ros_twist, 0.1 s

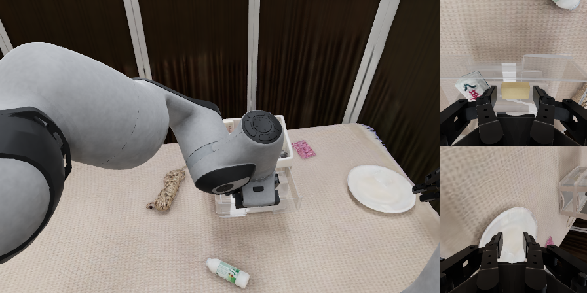R 454 -603 104, 35 59 -73, 30 67 68, 30. L 464 -119 157, 34 -1 -94, 1 100 0, 52. Camera -59 -19 799, 74 -5 -67, -9 -100 -3

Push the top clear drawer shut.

right_twist: {linear: {x: 0.012, y: -0.190, z: -0.082}, angular: {x: 0.36, y: -0.08, z: -0.32}}
right_gripper: {position: 0.025}
left_twist: {linear: {x: -0.005, y: 0.001, z: 0.134}, angular: {x: 0.00, y: 0.00, z: 0.00}}
left_gripper: {position: 0.052}
